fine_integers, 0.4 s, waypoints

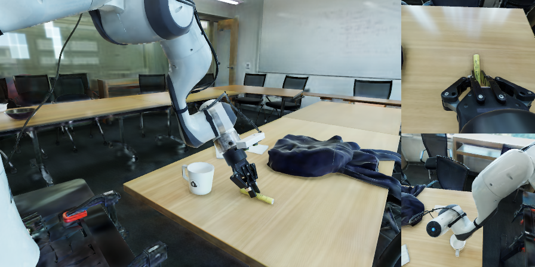R 679 73 19, 13 -58 -80, -98 -22 0, 24. Camera 72 -384 451, 60 74 -29, 78 -63 1
67885,7259,1887,20718,-16644,6872,2362

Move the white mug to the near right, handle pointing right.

67625,7612,4634,20774,-16797,6646,4384
